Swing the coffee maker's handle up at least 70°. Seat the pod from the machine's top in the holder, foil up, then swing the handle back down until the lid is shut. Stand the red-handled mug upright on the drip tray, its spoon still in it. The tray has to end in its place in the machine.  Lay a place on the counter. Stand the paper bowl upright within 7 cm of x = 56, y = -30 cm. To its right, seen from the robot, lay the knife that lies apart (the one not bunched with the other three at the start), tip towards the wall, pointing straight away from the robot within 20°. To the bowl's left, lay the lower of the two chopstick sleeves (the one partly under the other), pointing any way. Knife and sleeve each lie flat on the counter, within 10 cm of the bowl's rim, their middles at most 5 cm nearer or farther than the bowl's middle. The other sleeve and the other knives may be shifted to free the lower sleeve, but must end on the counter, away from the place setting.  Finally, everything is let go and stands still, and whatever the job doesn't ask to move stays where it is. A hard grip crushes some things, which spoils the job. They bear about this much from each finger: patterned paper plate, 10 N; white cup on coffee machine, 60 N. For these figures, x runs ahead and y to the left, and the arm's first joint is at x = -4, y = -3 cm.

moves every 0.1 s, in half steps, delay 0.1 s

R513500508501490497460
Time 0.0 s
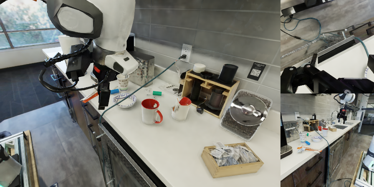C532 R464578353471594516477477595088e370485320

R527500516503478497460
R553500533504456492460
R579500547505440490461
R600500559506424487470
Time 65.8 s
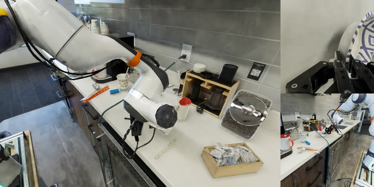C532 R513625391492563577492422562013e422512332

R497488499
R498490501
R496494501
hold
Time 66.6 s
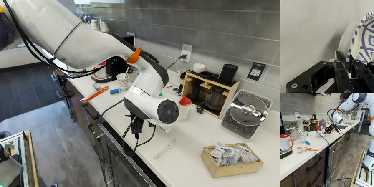C532 R513623391490564576493423564013e421511332

hold
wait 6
R504502475
R507502451
R512500416502502499500
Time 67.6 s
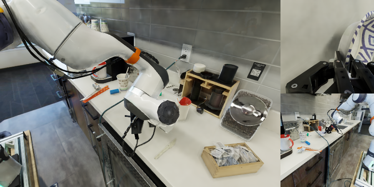C532 R512623390490564576494423564013e421511331

R516496389
R519496374502504499500
R520494371
R522496387
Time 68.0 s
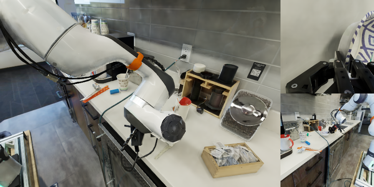C532 R514623374491564577496423564013e422511326

R521500405501500496500
R520508428
R519516443
R516522467
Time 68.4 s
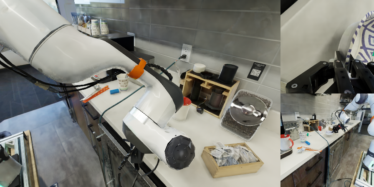C532 R515623358493563577498423563013e422511321

R516524484
R513522496
R513520500
R513518500
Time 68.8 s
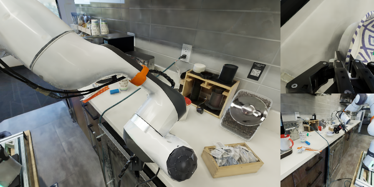C532 R515626355493563577498423563013e424513319

R515516499
R515512501
R515510501
R516504503499498496519
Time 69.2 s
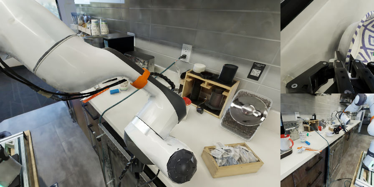C532 R515628355492563577497423563013e424514319

R515498506499498496519
R515496508499498496516
R514494510499498496507
R511496509
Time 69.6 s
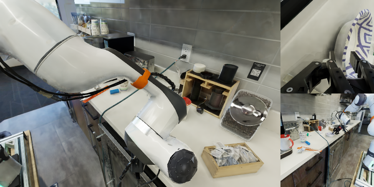C532 R516628355492563577497423563032e425514319

R511496507
R510496505
R510496505
R510496505
R510498505
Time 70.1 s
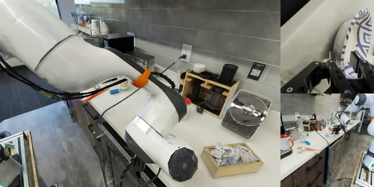C532 R516627356492563577496423563032e425514320

R507500502
R504502499
R503504497
R503504497
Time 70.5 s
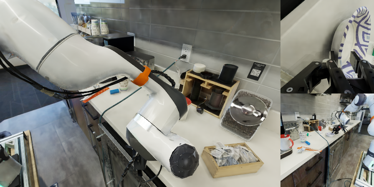C532 R517627357492564577495423564032e425514320

R502504499
hold
hold
hold
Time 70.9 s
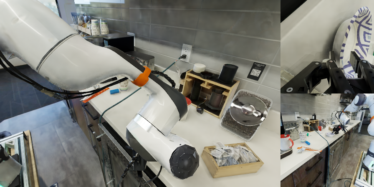C532 R517627356492564576496423564032e425515320

hold
hold
hold
hold
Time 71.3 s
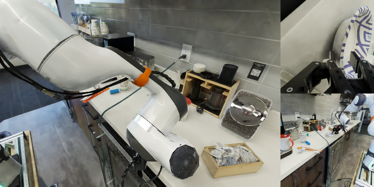C532 R517627357492564576496423564032e425515320

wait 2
R503484482
R504470467
R503448459
R499428460499496498500
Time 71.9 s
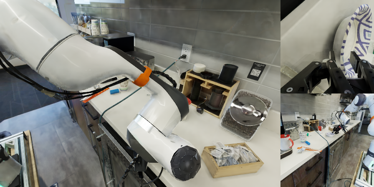C532 R518626355493564576495423564032e425514320

R492400482494492496500
R483378506489488493500
R461386542484482489468
R439404571477478487468
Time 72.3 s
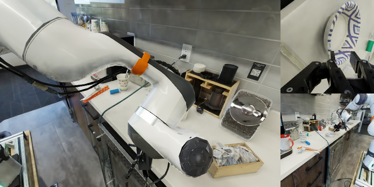C532 R520614352494565576489424564031e421511320

R408438604472474484471
R387466624468474479481
R373484633465474476490
R367488633464472474500
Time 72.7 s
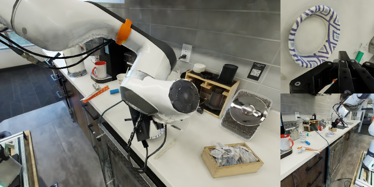C532 R513604368491574567472434569000e411502327

R363488626465472472500
R365484619465472472500
R367486614467474471500
R368486611468476473500
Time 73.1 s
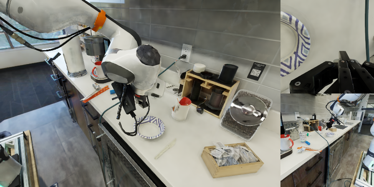C532 R497603391492584554452449572000e398494334

R372488610468478473500
R374490609470478472500
R379492610472478472500
R381492611472478472500
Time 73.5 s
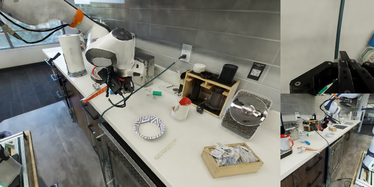C532 R480602412496591540437467570000e387490337

R388494613474480473500
R394494618477480474500
R404498623480484477500
R412504628483486480500
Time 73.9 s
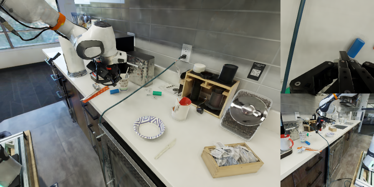C532 R463602432503596528425483564000e382489341

R425512641486490484500
R437518652491492486500
R447530659492494488500
R454538661493496492500
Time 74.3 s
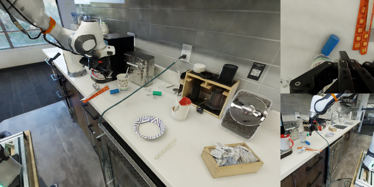C532 R449603451508597522419494559000e383491348

R477560639496498493500
R497578617496500495500
R516578579
R529570556
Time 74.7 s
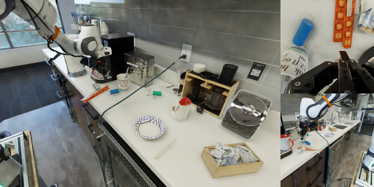C532 R443612470510598520418497556000e389498360

R527540535
R518514523
R509496516
R504488513
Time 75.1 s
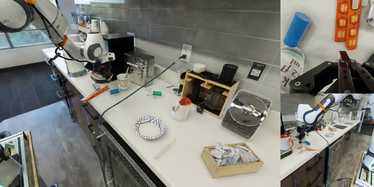C532 R446620474510598518418497557000e394504366

R503488509
R502490506
R501492504
R501496502
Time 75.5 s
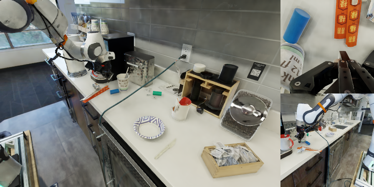C532 R446619476511598519418498557000e394505366

hold
hold
hold
hold
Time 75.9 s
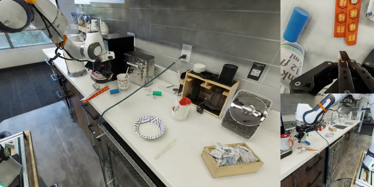C532 R446619476512597519418499558000e394505367

R500522500
R501544504
R501560504
R501568504
R501558502
R501544502
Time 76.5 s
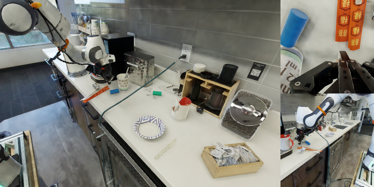C532 R447625476512597519418499558000e395507369

R501530502
R499520503
R499516503
R499514503
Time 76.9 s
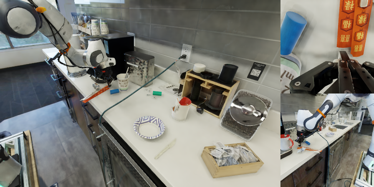C532 R447629476512597519418499558000e397509370

R498512501500500500520
R496510501500500500520
R496508501500500500532
R496510499499500503522
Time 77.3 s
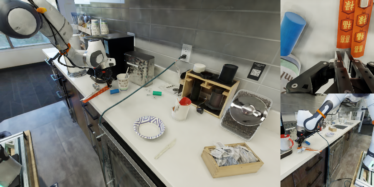C532 R447630476512597519418499558016e397509371

R496510499499500503521
R497510499499500503512
R498510501501500502511
R498510501501500502505
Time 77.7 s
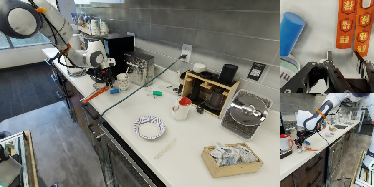C532 R446630476512597519418499558042e397509371

R494508496
R491506491
R484506478
R477506468
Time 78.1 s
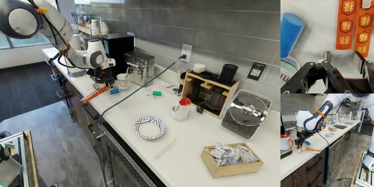C532 R446631476512597519418499557046e397509371

R472506454
R470506441
R473508446
R480510454
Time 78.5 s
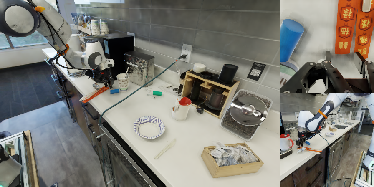C532 R445631474513597521418498557046e396508369

R485510463
R487510468
R489508472496500501486
R487506473496500501486
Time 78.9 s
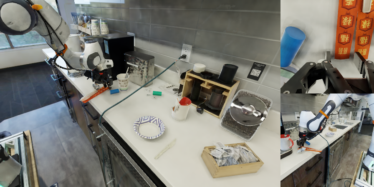C532 R444631473513597521418498557045e395507368

R487506475494500502460
R487508475494500502466
R487508475494500502469
R489510474494500502477
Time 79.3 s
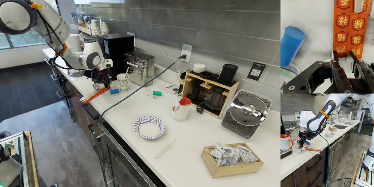C532 R443630473513597521418498557018e395506368

R489512474495500504486
R491512473495502504500
R492510475
R492510475
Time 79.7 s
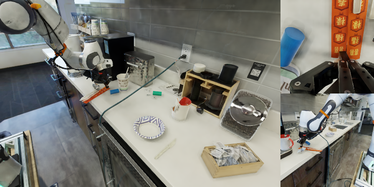C532 R443630472513597521418499557000e394506368

R492510477
R494510481
R493510485
R494510487
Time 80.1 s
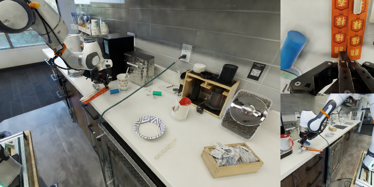C532 R443630471513597520418499557000e394505367

R494510489
R494510489
R494510489
R494510489
R494510489
R494510489
R494510489
R494510489
R494510489
R498498494495498504500
R500486500493496504500
R505486496485494511534
R509486495478492516534
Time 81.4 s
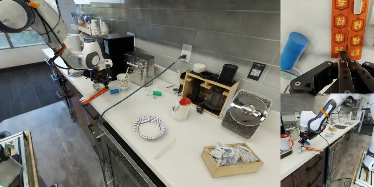C532 R442630470512598518418500557001e394505367

R510492499477492518532
R512496511481492519522
R511502526490494514513
R509508533497494509500
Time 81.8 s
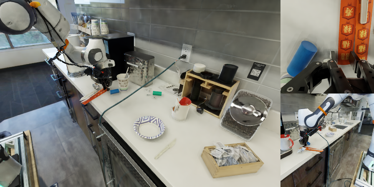C532 R443630464505600504418502557032e395506368

R508508535502494506500
R505508534504494505500
R504510532504494505500
R504512530504494505500
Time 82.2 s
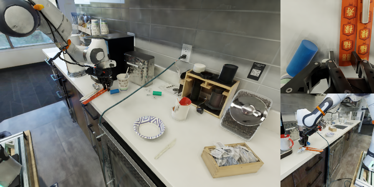C532 R443631465503600502417502556034e396508369

R504512530506496504500
R504510530506496504500
R509510528506498504500
R515510527506500504500
R520510523506504504500
R528510520505506503500
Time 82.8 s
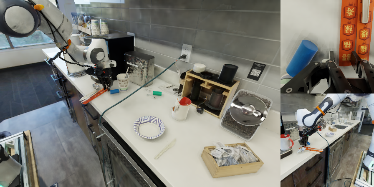C532 R443631465503600502418501557034e397508369

R532510519505508503500
R535510516505508503500
R531512517503508503500
R527512518503508501500
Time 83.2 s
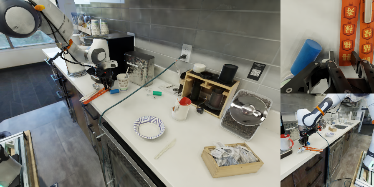C532 R446631464502600503419500559034e397508369

R521510518503506501500
R517510520
R515510520
R515510520
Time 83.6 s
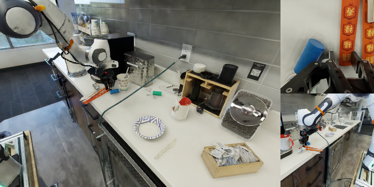C532 R447631464502600503420500561034e398509369

R515510518
R509510516
R506510511
R503510509
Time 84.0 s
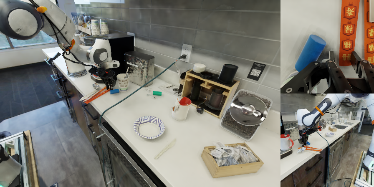C532 R448631465502600503421500561034e399510370

R503510509
R503510509
R503510509
R503510509
R503510509
R503510509
R503510509
R501510510
R501510510
R500498506504500499500
R497486505
R492484507511496494508
R489484510514492491508
R488488508516492491506
R486486503515494489500
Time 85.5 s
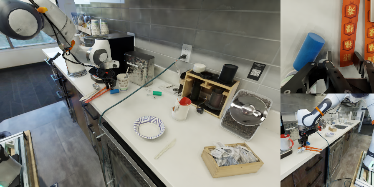C532 R448632466503600506421499561042e399510370

R500500500500500500500
R500500500
hold
hold
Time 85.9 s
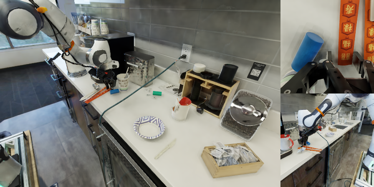C532 R448632467504600507421499561042e398509369

hold
hold
hold
hold
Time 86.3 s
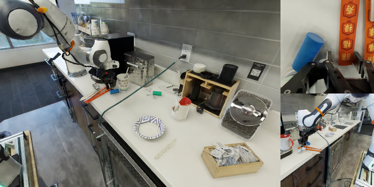C532 R448632467503600506421499561042e399510370

hold
hold
hold
R497500503504498499500
